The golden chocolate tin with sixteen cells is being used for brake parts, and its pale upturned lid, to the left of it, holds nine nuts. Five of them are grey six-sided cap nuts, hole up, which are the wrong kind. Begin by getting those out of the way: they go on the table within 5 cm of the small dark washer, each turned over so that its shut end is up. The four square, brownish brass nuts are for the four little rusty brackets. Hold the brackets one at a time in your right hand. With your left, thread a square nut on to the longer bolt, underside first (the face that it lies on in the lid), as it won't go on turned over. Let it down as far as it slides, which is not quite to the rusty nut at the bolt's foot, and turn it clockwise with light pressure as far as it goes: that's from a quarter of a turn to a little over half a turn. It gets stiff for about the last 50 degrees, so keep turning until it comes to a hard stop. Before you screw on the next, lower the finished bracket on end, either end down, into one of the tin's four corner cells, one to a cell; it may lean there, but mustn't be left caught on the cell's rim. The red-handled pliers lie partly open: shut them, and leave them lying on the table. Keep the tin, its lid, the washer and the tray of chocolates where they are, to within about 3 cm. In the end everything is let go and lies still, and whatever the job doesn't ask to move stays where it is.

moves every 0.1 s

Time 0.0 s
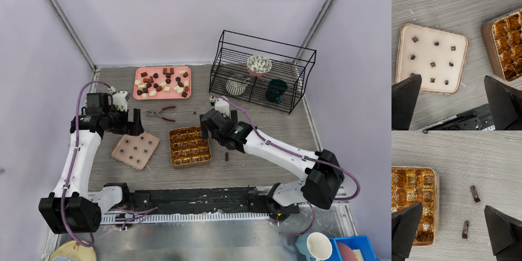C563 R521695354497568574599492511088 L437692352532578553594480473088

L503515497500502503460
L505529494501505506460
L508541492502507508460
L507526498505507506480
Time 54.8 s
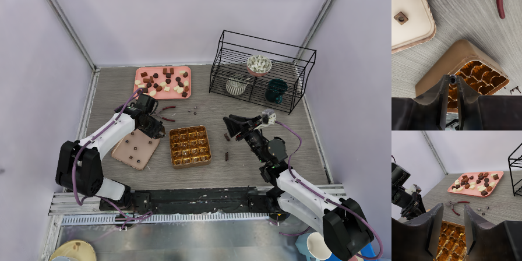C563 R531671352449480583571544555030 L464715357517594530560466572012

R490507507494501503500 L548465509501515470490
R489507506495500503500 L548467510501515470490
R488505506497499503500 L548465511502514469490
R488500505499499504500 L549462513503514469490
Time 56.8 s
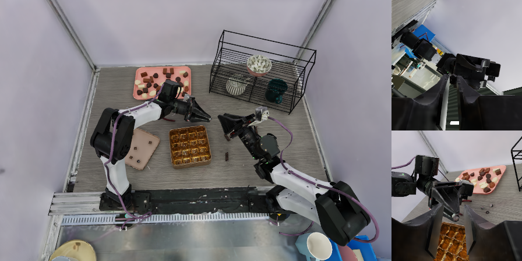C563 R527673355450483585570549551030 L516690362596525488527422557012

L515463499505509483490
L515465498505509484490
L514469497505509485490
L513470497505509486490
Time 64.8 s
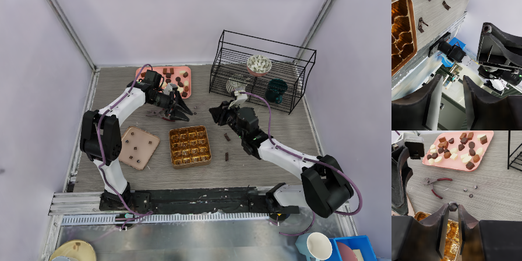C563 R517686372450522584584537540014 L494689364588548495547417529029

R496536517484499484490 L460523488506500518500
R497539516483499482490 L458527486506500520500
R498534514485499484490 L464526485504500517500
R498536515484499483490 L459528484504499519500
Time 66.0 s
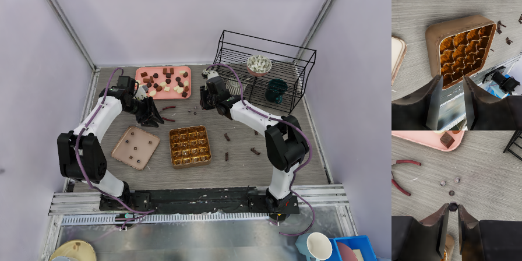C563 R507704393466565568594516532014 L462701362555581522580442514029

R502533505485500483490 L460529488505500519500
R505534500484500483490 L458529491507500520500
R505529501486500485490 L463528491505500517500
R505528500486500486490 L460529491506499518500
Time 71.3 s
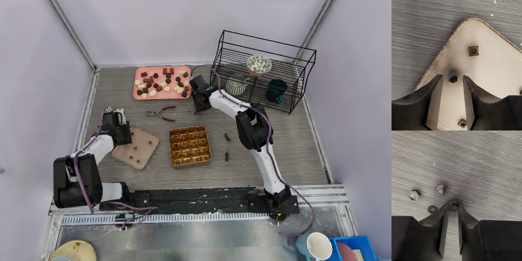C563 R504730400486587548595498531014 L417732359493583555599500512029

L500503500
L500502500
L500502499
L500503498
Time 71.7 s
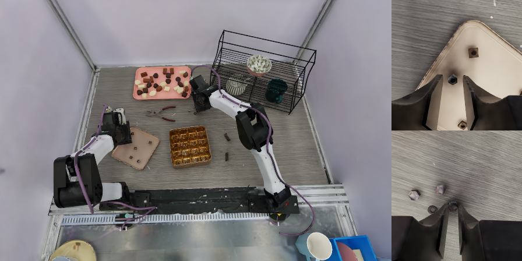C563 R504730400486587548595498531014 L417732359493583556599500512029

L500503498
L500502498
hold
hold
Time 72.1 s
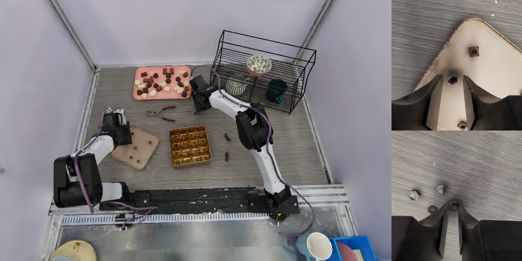C563 R504730400486587548595498531014 L417732359493583556599499513029

hold
R500501498499500499518 L500500500500499500470
R500500498499500499518 L500500500500499500470
R501500499499500499516 L500500500500499500481
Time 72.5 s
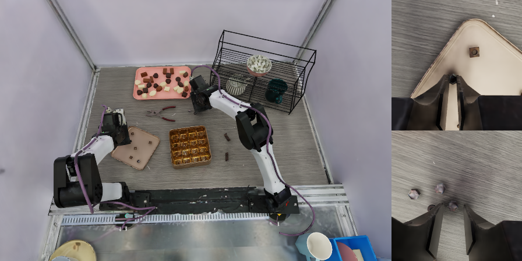C563 R504730399486587547595498531029 L417732359493583556599499514011

L500500500500500500489
L500500500500500500489
L500500500500500500489
hold
hold
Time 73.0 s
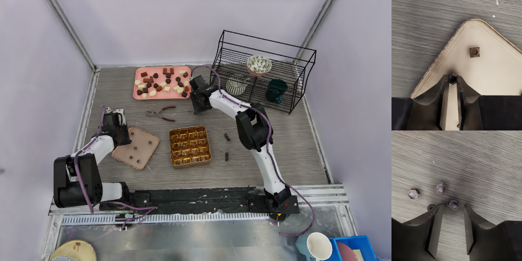C563 R504730399487587547595498531030 L417732359493583556599499514012

hold
R498487504503501502500
R496474506506501504500
R496465505508501506500 L500487504506500500490
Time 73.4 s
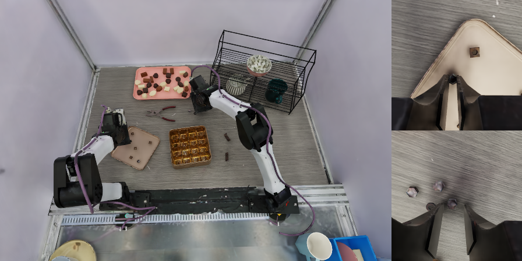C563 R505730399488588546595497531030 L417732359493583556599499514012

R497456503511501508500 L499474509511500501490
R499452500512501510500 L513470514510501494490
R497449501514501512500 L527469520508502488490
R493451507516501514500 L533478518503502485490
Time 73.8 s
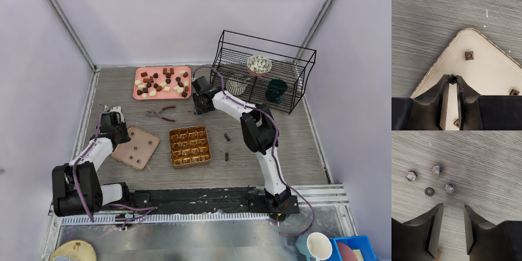C563 R507726395486587548595498531030 L419727362494578562599495516012

R492455507516501515500 L542478519500504480490
R493460504515501515500 L548478518498504478490
R493462504514500515500 L545480515497504479490
R493458502515500517500 L548479513496505478490
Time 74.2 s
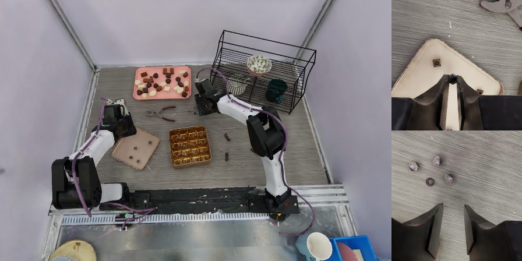C563 R509723392483583553595500531030 L429722367508578562597479514012

R493453501517500519500 L550478511495505476490
R494454501516501518500 L546479509496505478490
R494450500518501520500 L549477509495506477490
R493448499519501522500 L551476507495506476490
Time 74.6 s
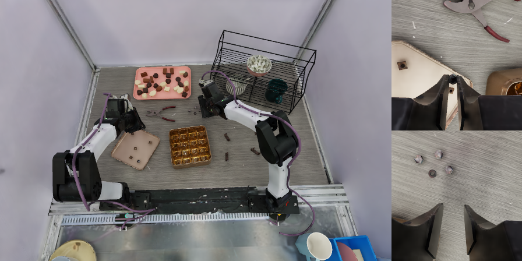C563 R512718387478578559595504531030 L441718370524577559591462513012

R495453498517501521500 L546477507495506478490
R495450496518500522500 L549475506494507477490
R495447497520500524500 L551473504493508477490
R495452496518500522500 L546474503494507479490
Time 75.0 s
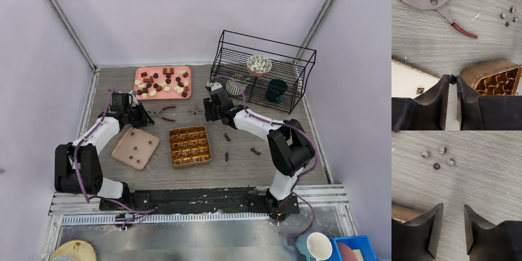C563 R515713382471569566594511531030 L452714373540574554583446512012

R496448494519500523500 L548472501493508478490
R495445494520500524500 L549471499491508477490
R496451493518499522500 L544473500492508480490
R498448491519499523500 L547472499492509478490
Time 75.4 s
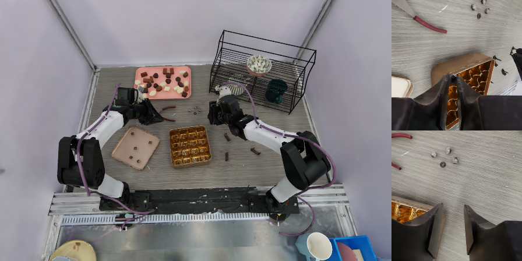C563 R518707377464559572593518532030 L463709374554570547574434513012

R498445490521499524500 L549471497491509477490
R498451490518499522500 L543473497492509480490
R499447488519499523500 L546469497491510478490
R499444488521498524500 L548466496491511477490
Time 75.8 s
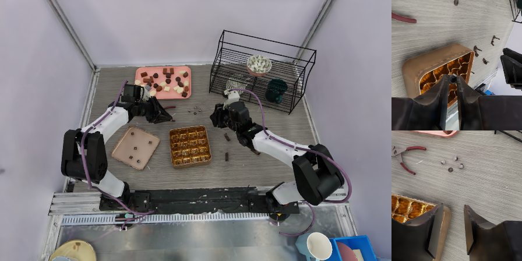C563 R521701372458546578591526533030 L474705373567564538563424517012

R499452488518498522500 L541468497493509480490
R501449485519498522500 L544467495492511479490
R501445484520498524500 L546465494491511478490
R501452486518498521500 L539467496493510481490
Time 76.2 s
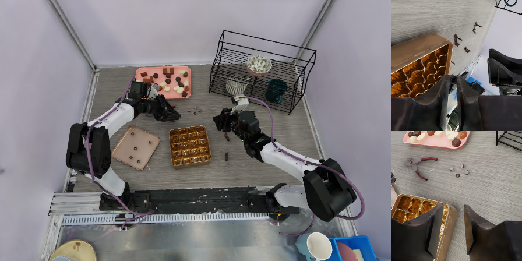C563 R524695366454532583587533536030 L484701372578556528552417522012

R503449483519498522500 L543466494492511479490
R504446481520497523500 L544463492490512478490
R503455482517497519500 L537466494493511481490
R505450479519497521500 L540465492491513480490
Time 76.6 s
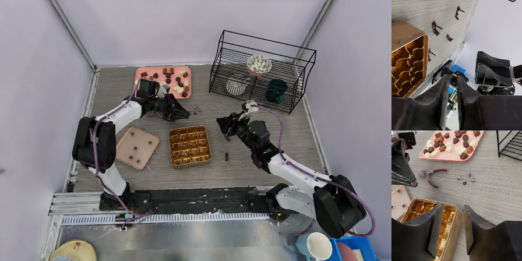C563 R527688361452517586583539539030 L494697371587546517541413528012

R505447477520497522500 L541463489489514479490
R507452474520497522500 L547460488487516476490
R506451475520497522500 L550460484485517476490
R502457483516497518500 L536465486490514480490
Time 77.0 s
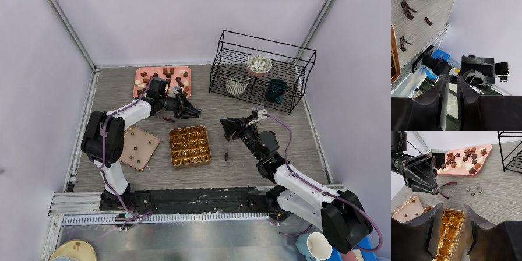C563 R530681355451500587578545544030 L506692368594533503529412538012

R498465489513497515500 L532464488491514482490
R496470493511497513500 L527464490492513483490
R495475493510497511500 L528466489492514484490
R495479493509497510500 L522472488494512487490
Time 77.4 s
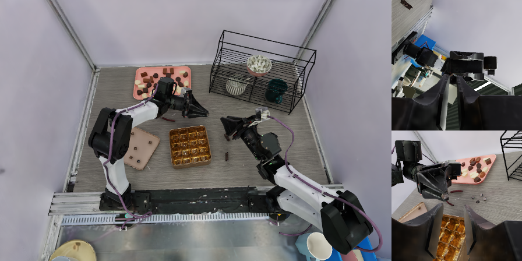C563 R529678355451493587575547546030 L514687366598521494521414546012

R494480494508497509500 L519474488495512489490
R494481495508497508500 L516474490497511490490
R494482496507497508500 L515476491497511490490
R494481495507497508500 L514479490497510491490
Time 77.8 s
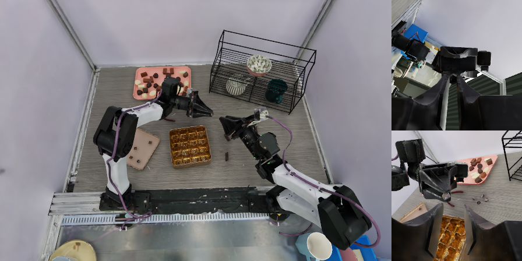C563 R528679356451492587575547547030 L518684365598514488518415550012

R494479495508497508500 L513480490498510492490
R494478495508497508500 L512480490499510492490
R494478496508497508500 L512481490499510493490
R494478495508498508500 L511482490499509493490
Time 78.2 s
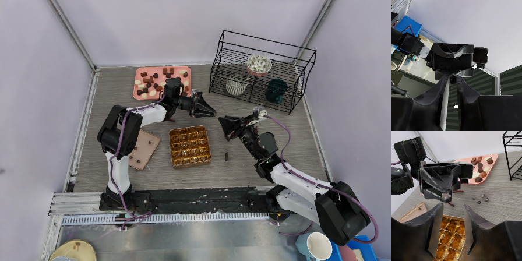C563 R528680357451493587575547547030 L520683364598509484516417553012

R495476495508498508500 L509483491500508495490
R496475494508498508500 L506484493502507496490
R498474494508498508500 L504486494503506497490
R498474494508498508500 L503488494503506497490
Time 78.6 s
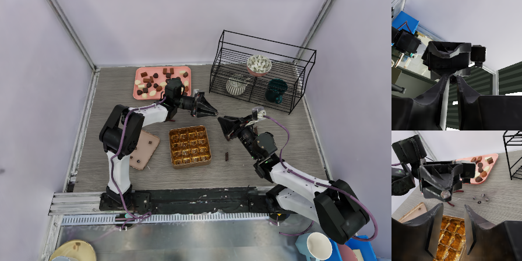C563 R527680357451493587575547547030 L521681364598507482515417554012

R497474494508497508500 L503489494502505497490
R497475494508497508500 L503489494502505497490
R498479495507498506500 L503491495502505498490
R498485495505498504500 L502494496502504498490
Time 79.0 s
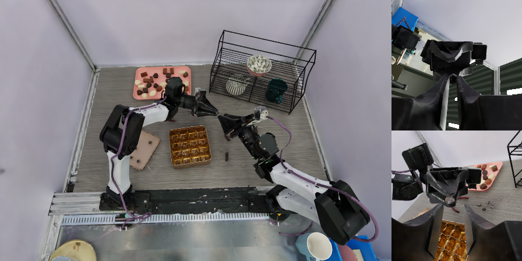C563 R527675356451485586572549550030 L522678362598505479515416552012

R499493497503499502500 L501498498
L500503499
R500504500 L500504500
R500506500 L500502500
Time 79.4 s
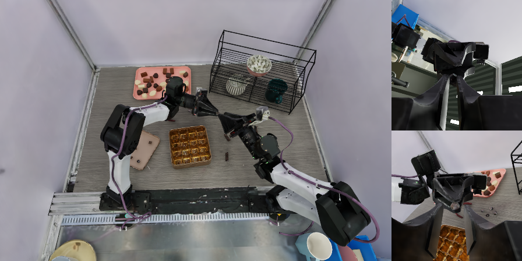C563 R527672355451481585570549552030 L522678362597504477516416551012

R500508500
R500508500
R500507500
R499506501
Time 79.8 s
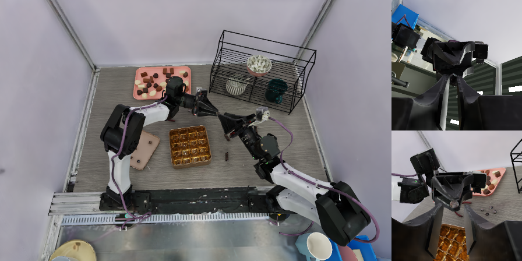C563 R527673355451481585570549552030 L522678362597504477516416551012

R499504501
R499504501
R500502500
hold
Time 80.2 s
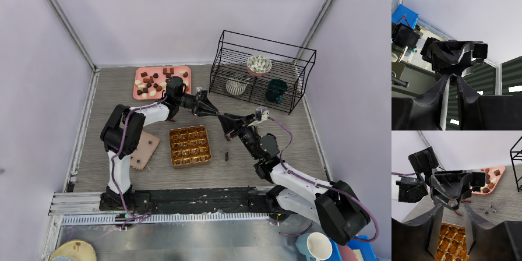C563 R527673355451483585571549551030 L522678362597504477516416551012

hold
hold
hold
hold
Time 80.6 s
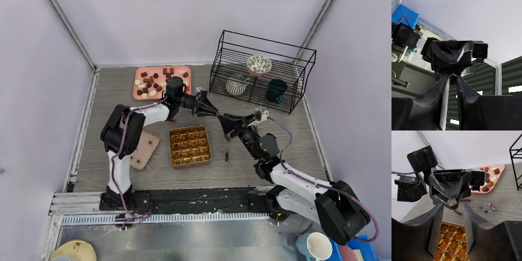C563 R527674355450484585571549551030 L522679362597504477516416552012

hold
R500498500
R500498500
hold
R498498502
R495499504
R495499504
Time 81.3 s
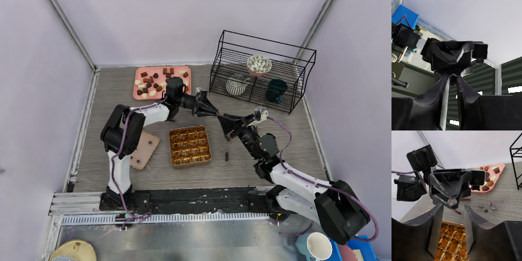C563 R526675356450485585571549550030 L522679362597504477516416552012

R493497506
R493492507503500502500
R493489508504501502500
R493486508504501503500
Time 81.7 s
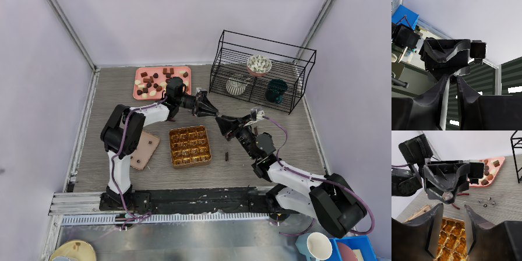C563 R524679356449489585572549550030 L522679362597504477516416552012

R495482507505501503500
R497479506506501504500
R498480505506501504500
R499482505505502503500
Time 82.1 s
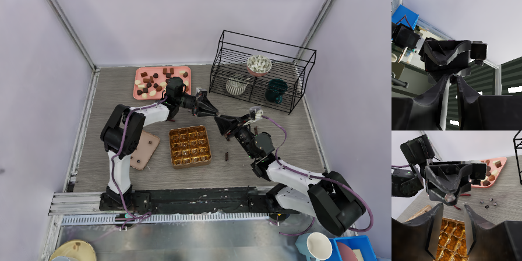C563 R524679357448488585571549550030 L522679362597504477516416552012

R499483505505502503500
R499483505504502503500
R499485504504501503500
R500490503503501502500
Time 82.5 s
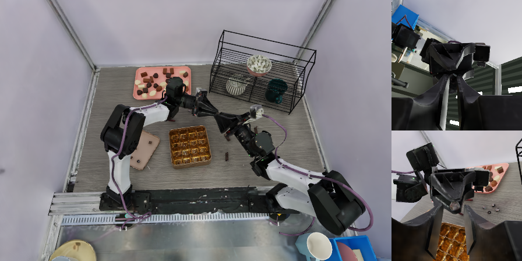C563 R523675358449484584570549552030 L522679362597504477516416552012

R501496502
hold
hold
hold
